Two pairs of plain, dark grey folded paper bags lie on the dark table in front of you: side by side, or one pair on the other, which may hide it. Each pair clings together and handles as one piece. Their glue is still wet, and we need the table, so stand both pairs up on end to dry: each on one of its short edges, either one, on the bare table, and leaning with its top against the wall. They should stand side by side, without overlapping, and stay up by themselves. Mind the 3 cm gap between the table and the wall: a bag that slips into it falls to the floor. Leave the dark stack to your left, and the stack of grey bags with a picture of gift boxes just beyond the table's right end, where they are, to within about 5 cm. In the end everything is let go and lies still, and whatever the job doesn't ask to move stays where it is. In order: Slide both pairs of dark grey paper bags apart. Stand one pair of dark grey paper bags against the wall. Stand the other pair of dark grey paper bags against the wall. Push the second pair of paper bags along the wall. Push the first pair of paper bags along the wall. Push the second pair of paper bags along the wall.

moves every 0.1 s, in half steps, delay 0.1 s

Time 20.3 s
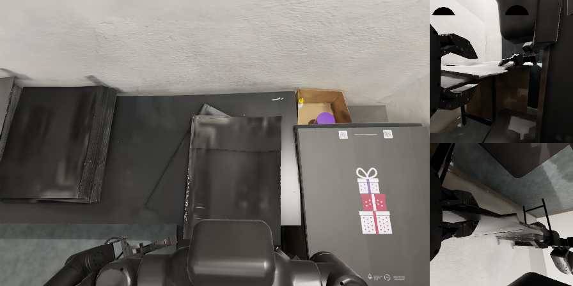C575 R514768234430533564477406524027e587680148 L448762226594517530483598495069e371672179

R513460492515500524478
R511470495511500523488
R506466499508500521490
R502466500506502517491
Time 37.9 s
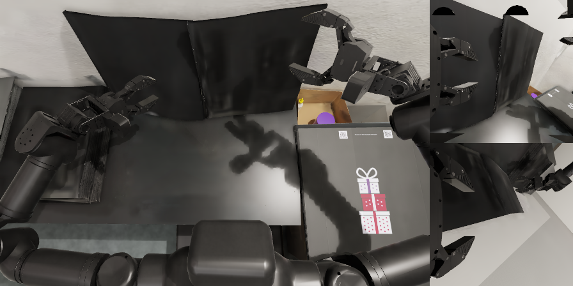C575 R534641352422527557512417555107e623655242 L441688345562545564488586451058e364664231

L500580486497504512490
L503548490497502506500
L501546492499502506486
L501560492501502508486
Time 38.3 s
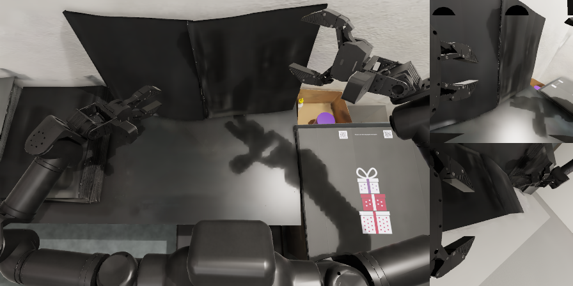C575 R534641352422527557512417555107e623655242 L441700344560550563481585451046e364665231

L504580485499504510489
L505550487499502506500
L505548487499502506486
L503558490501504510487
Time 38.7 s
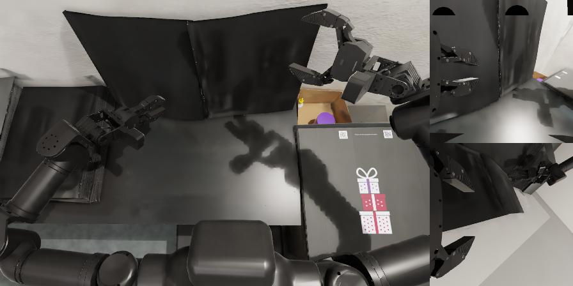C575 R534641352422527557512417555107e623655242 L441711342558553562475584452032e364666231

L502578486497504510490
L503548492
L501548492499502506487
L499560492501502510487
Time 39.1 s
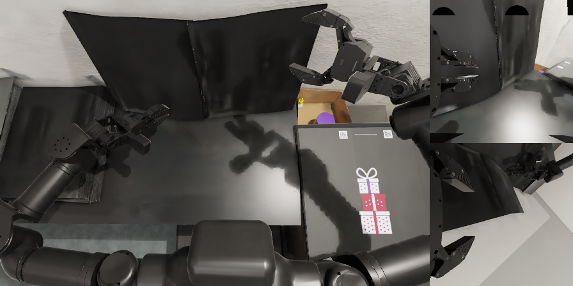C575 R534641352422527557512417555107e623655242 L442722340556556561469582452020e364668232

L502578486499502510490
L503548490
L503548492498502504495
L502560498501502506500
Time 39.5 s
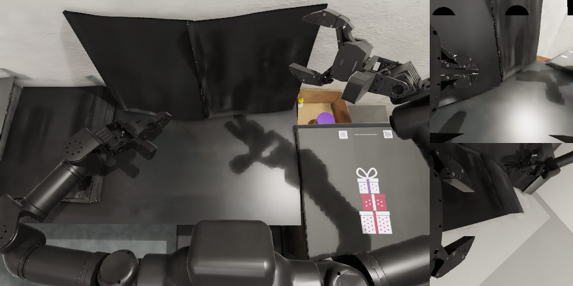C575 R534641352422527557512417555107e623655242 L442734339553559560463580453008e365670233

L501580494499502508500e508510521
L500550496e504502516
L498546502498500502496
L497556512
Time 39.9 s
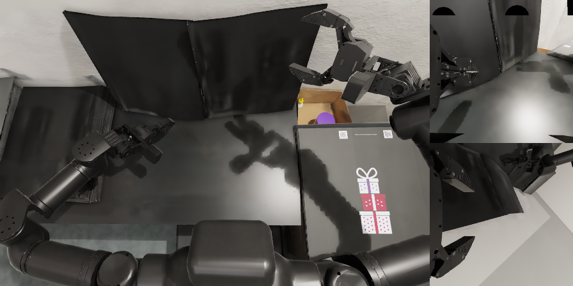C575 R534641352422527557512417555107e623655242 L442745338552561560460579454001e366672236

L499578506
L496550502
L498546514
L498552534
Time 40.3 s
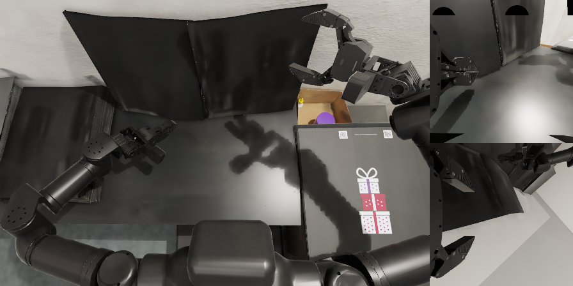C575 R534641352422527557512417555107e623655242 L442756340552562560460579454000e368676241

L498564536
L492538531
L489514527
L489500527
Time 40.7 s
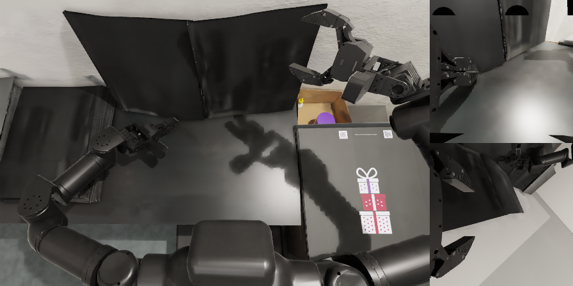C575 R534641352422527557512417555107e623655242 L442765346552562559459579453000e372681247

L489496529
L489496529
L490496531
L490496531
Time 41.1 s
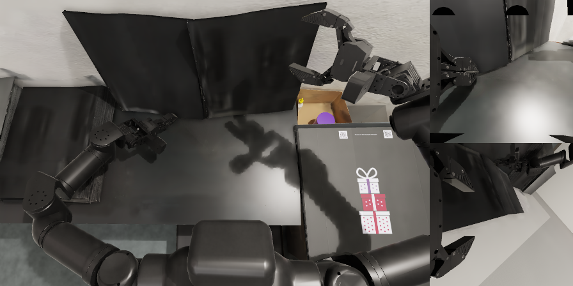C575 R534641352422527557512417555107e623655242 L441765351552562559459578453000e374682250

L488496532
L490496517
L495496505
L513494474
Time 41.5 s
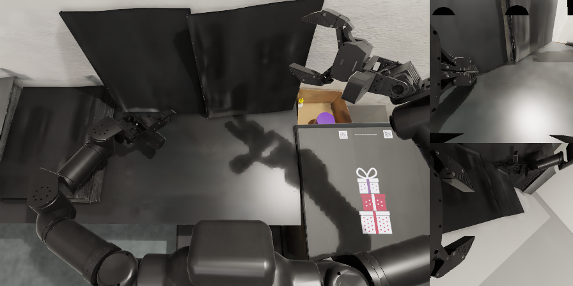C575 R534641352422527557512417555107e623655242 L439765355552562559459579453000e376682252

L528490450
L539492437e476480469
L553494454e488486487
L567494470
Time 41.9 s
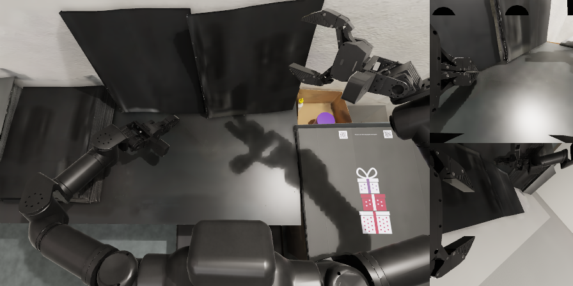C575 R534641352422527557512417555107e623655242 L444764347551562560460579453000e373680248

L574492477
L576494477
L576498479
L576498481
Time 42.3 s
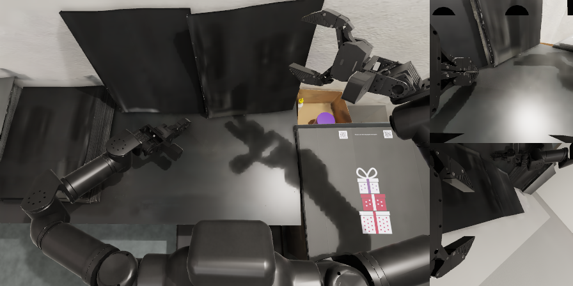C575 R534641352422527557512417555107e623655242 L458763343551562560460579453000e374681250

L575500487500504498500
L575502491500506500500
L572502494
L574502495500506500500
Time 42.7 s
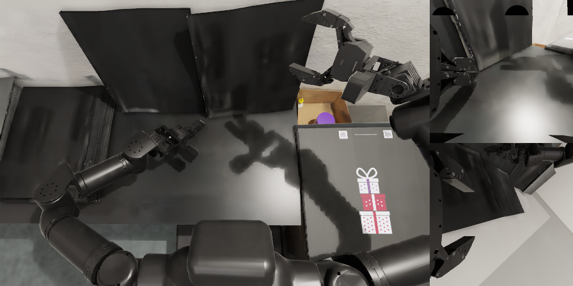C575 R534641352422527557512417555107e623655242 L473763341552562559459579454000e379685255

L574504497500508498500e537506542
L571506502500508500500e539504542
L559506525
L553510542500504500500
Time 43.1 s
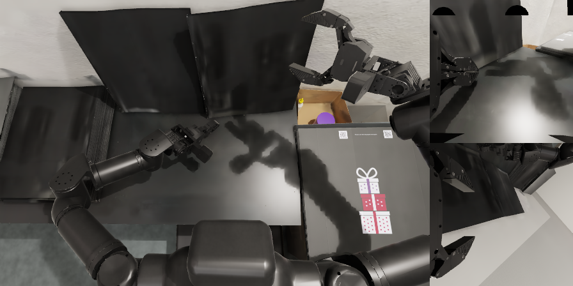C575 R534641352422527557512417555107e623655242 L488764341556562556456579456000e386687263

L540510546
L519502538
L505498530
L501498528
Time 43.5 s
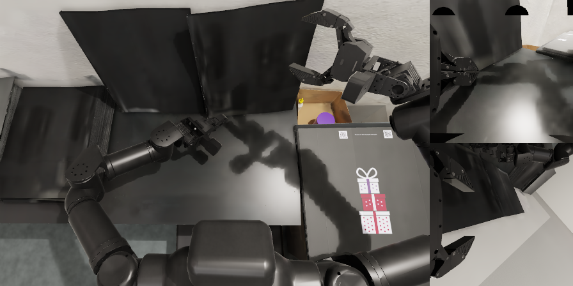C575 R534641352422527557512417555107e623655242 L495765348556562555456579457000e394689269

L503498528
L501498528
L499496530
L498496518
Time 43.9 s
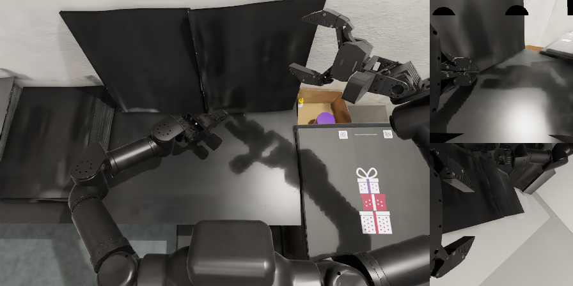C575 R534641352422527557512417555107e623655242 L496765353557562555456579457000e397689271

L499496506
L487488473502498498514
L476478448504498498509
L473476439504498496507
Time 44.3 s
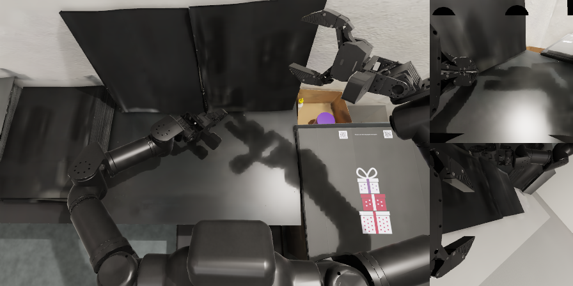C575 R534641352422527557512417555107e623655242 L494764352556561556456579458004e394688269

L463464438509492491524
L444452438515486486523e426480432
L436448433518484484540e425476422
L436448433518486484533
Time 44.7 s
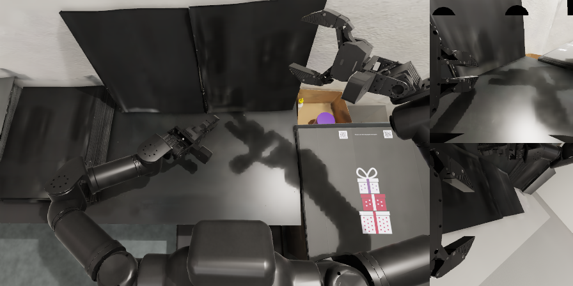C575 R534641352422527557512417555107e623655242 L484755341555551566466586462028e381685258

L434450433518486484540
L430448436518484484536
L432450435518482484540
L432450437518482484539
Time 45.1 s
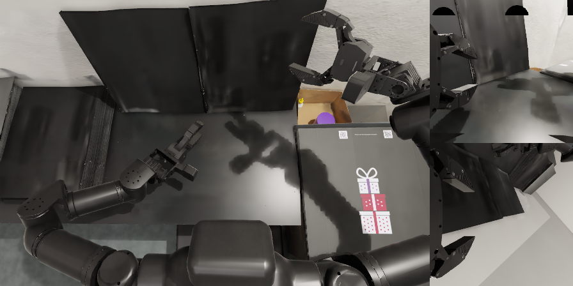C575 R534641352422527557512417555107e623655242 L470743329552533578480594473074e370680242

L461474458509490491527
L488498481500498498515
L500498498500500500505
L498498500
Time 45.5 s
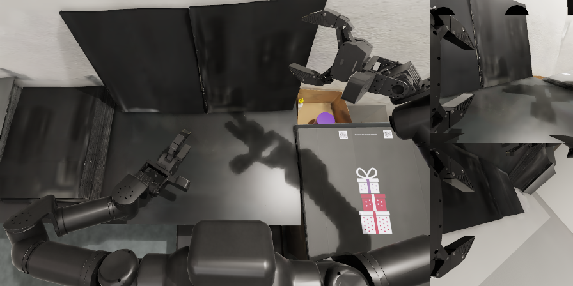C575 R534641352422527557512417555107e623655242 L463739323549526583486597478107e366677233

hold
hold
hold
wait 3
L510518521496492500460
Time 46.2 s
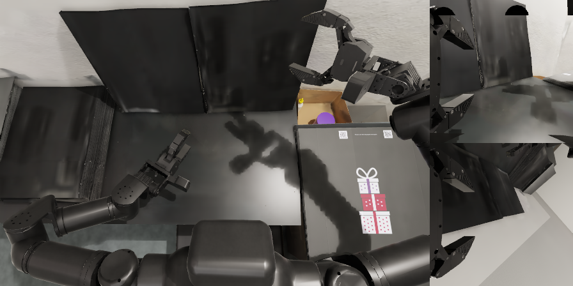C575 R534641352422527557512417555107e623655242 L463738323549526583486597478108e366678234

L523536542490484503460
L533538544490486503460
L530538547490484503460
L528542551490482503460
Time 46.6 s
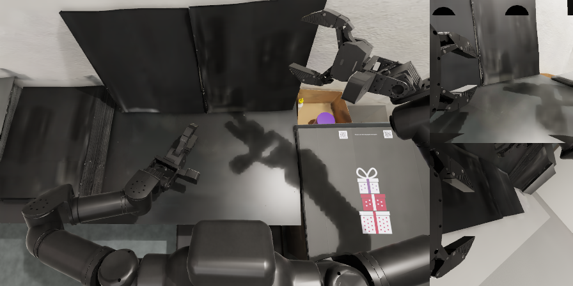C575 R534641352422527557512417555107e623655242 L467745330540532586487595471068e372685243

L532536549492484503460
L528538549490484503460
L528542551490482503463
L528538551492482503475
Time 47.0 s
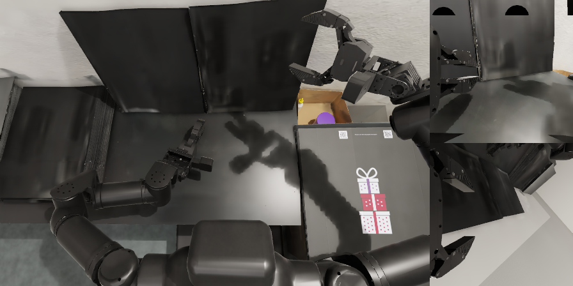C575 R534641352422527557512417555107e623655242 L473753340528539588489592463018e383694255

L528540549490482503489
L526540553490482503500
L526536549490482503500
L513524547494490503500
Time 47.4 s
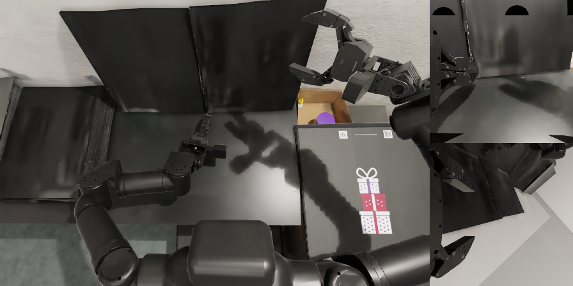C575 R534641352422527557512417555107e623655242 L478761350516546587492589455000e397701263

L505512546
L495504545
L500500538
L494498521
